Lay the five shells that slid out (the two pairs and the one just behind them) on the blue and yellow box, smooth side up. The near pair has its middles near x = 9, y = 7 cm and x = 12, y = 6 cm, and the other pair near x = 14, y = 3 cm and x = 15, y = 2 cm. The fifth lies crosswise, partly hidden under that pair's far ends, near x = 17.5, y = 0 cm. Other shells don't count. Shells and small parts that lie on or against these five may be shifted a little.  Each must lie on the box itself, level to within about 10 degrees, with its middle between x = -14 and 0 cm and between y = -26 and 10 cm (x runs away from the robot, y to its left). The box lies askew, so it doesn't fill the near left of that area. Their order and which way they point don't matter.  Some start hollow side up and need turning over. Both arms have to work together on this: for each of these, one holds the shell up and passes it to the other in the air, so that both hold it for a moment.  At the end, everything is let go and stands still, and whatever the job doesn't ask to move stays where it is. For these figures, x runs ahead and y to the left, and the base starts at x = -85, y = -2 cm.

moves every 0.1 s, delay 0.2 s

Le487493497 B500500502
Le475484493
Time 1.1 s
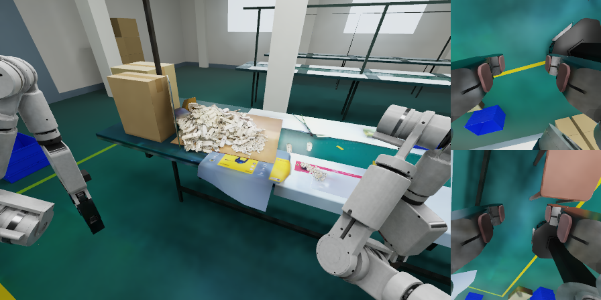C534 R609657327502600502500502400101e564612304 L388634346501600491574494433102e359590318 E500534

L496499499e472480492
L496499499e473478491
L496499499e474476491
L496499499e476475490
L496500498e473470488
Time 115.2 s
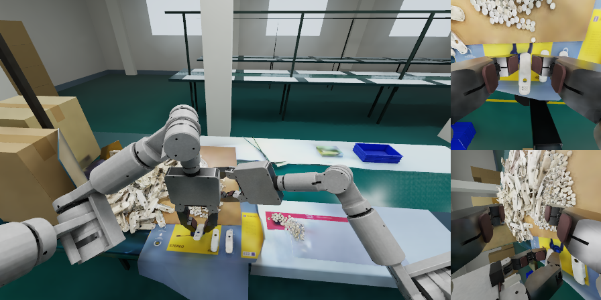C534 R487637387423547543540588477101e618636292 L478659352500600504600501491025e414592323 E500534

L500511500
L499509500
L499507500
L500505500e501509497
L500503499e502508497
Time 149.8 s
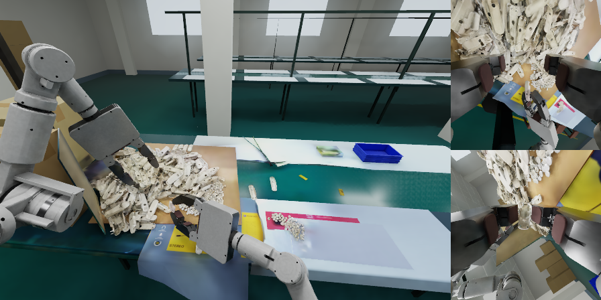C534 R453648369423524559478577440026e567649230 L418625392520596521577471556101e380586323 E500534

R500499500462512530500e485491493
R500499501462512530500e501501501
R500500500480506515500
R500499500497501502500
hold
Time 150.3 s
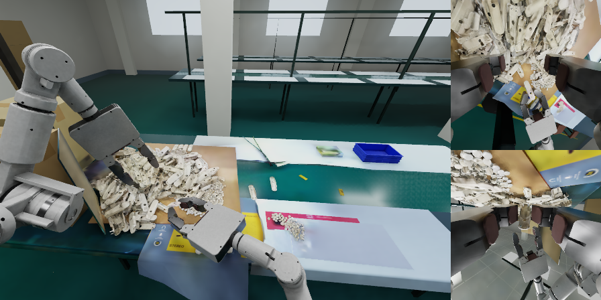C534 R453650369423524559439501421026e557644225 L418625392520596521577471556101e381586323 E500534

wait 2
L505503498498499500500e503498501
L518511493493497500500e513494504
L533518487487494501500e526489507
L543523480484491502500e536484508
L545523474483490505500e540482507
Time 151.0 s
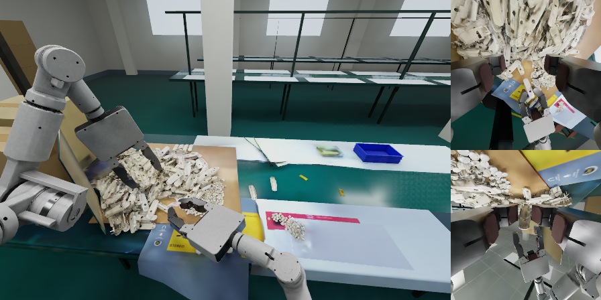C534 R453650369423524559439499421026e557644225 L423629389519597514575477562101e385584324 E500534

L541522471483489507500e542480505
L533517472486489508500e539480503
L524513476489492508500e531484501
L513507485494496506500e520489500
L504501495498498502500e507496500
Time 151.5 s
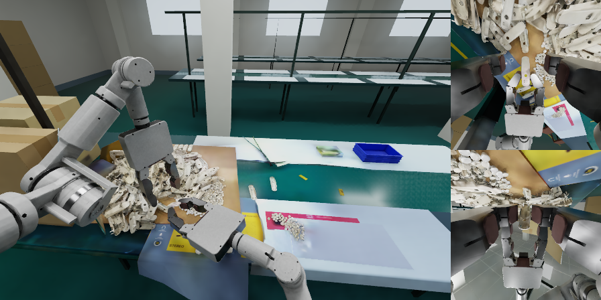C534 R453650369423524559439499421026e557644225 L443640375508599487561505579101e403576327 E500534

hold
hold
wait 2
L501505501501500499500
L501508503502500497500
L500510503501500497500
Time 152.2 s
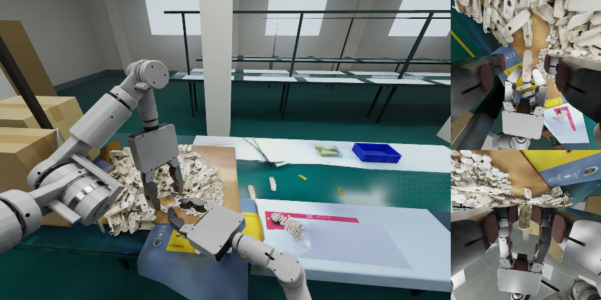C534 R453650369423524559439499421026e557644225 L446641373505599484559510580101e408574327 E500534

L499509502501500498500
L500507502501500498500
L500505501
L500504500
L501505499
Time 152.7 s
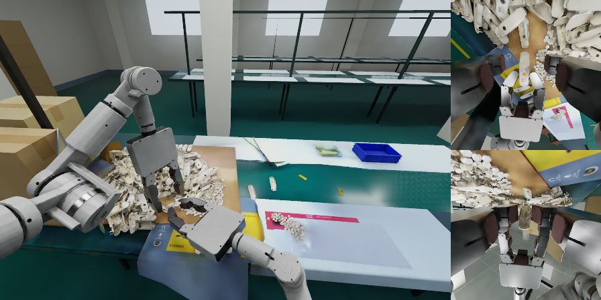C534 R453650369423524559439499421026e557644225 L446645374509599487559505580101e405580326 E500534

L500506499
L500506499
L500505499
L501504500
L501503500500500500476e494502500
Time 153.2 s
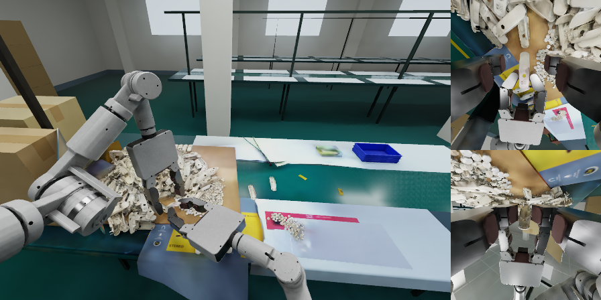C534 R453650369423524559439499421026e557644225 L446648374510599487559505580101e404582326 E500534

L500503500501500500476e493502500
L498503500
L500503499
L501503499
L500502500
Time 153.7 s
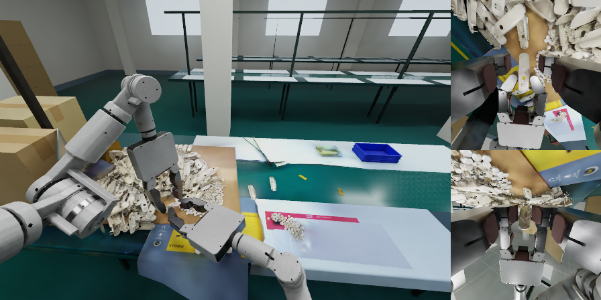C534 R453650369423524559439499421026e557644225 L446650374510599488559504580075e402584326 E500534

L500502500
L500502500500500500477
L500501500499500500476
L500501500499500500472
L500501500500500500476
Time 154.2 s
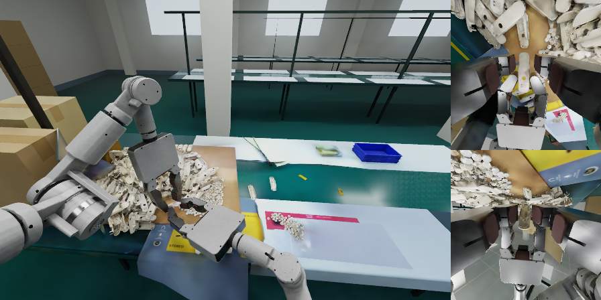C534 R453650369423524559439499421026e557644225 L447651374510599487559505581052e402585326 E500534

L500502500
L500502500
L500502499
L500502499
L500502500
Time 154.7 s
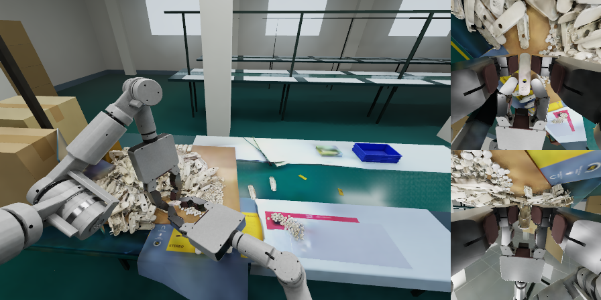C534 R453649370423523559439499421026e557644225 L447652374510599487559505580027e402585326 E500534

hold
hold
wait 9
R501500499500500500536
R503499499500500500536
R504499497500500500540e519511506
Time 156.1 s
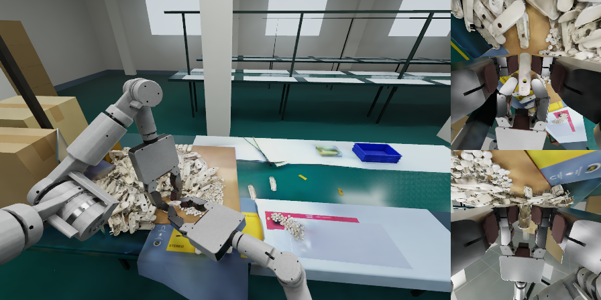C534 R453649370423524559439499421039e557644226 L447652374510599487559505580026e402585325 E500534

R505499496500500500540e526515507
R507500495501499499517
R507498495
R505499496e519509505
R505499497e525512509
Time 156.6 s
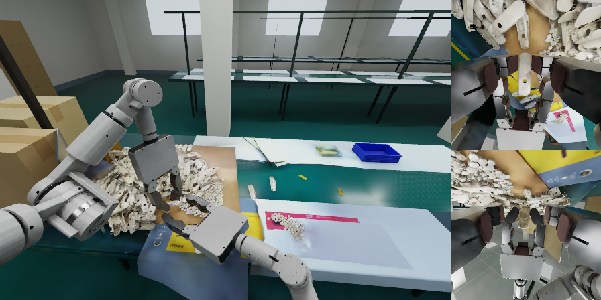C534 R456649367423524559439499421101e564648227 L447652374510599487559505580026e402585325 E500534

R506500496
R505499496
R504498497e518507507
R504498497e522508510
R504499497
